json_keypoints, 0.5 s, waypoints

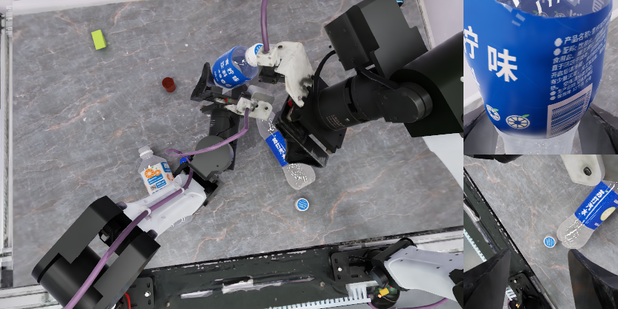R 257 -106 259, 4 56 -83, 80 -52 -31, 51. L 434 -9 164, 96 -24 12, -15 -85 -50, 62. Camera 166 5 726, 17 -2 -98, -12 -99 0
{"right": {"points": [252.1, -173.1, 358.5, 228.5, -87.6, 270.2, 285.2, -124.3, 248.2]}, "left": {"points": [318.0, 19.7, 149.8, 427.6, -43.6, 144.0, 439.7, 26.3, 184.7]}}

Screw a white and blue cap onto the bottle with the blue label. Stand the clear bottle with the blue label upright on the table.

{"right": {"points": [201.4, -166.9, 296.4, 171.0, -156.8, 175.3, 234.5, -124.2, 183.3]}, "left": {"points": [455.4, -39.6, 96.8, 549.1, -121.5, 105.9, 578.1, -59.7, 106.8]}}
